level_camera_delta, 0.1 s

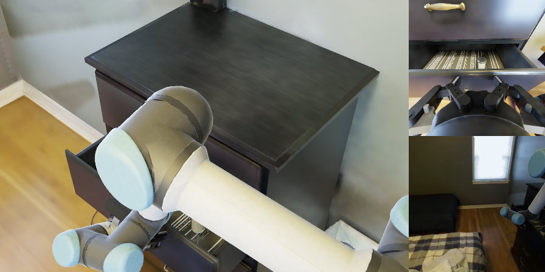R -138 1076 829, 55 54 64, 75 0 -66, 85. Camera 818, 0 67 74, 100 0 0

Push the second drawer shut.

R519502520500500500501
